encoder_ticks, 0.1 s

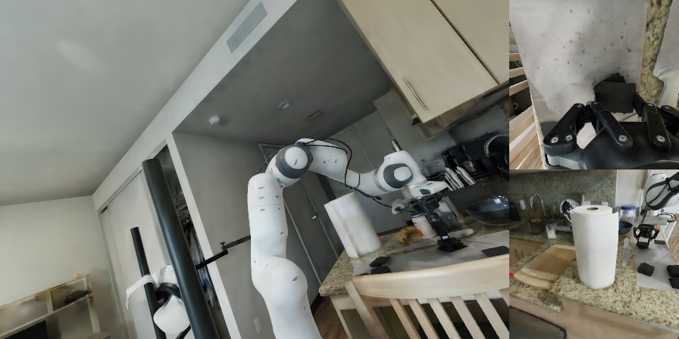R joints -7 16 0 -110 0 126 49, 609 -76 29, -1 0 -100, 84 54 -1, 54. Camera -203 -599 346, 41 89 22, 87 -31 -38
1968,2230,2047,792,2047,3486,2601,54

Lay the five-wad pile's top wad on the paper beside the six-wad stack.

1968,2185,2049,759,2048,3474,2596,43
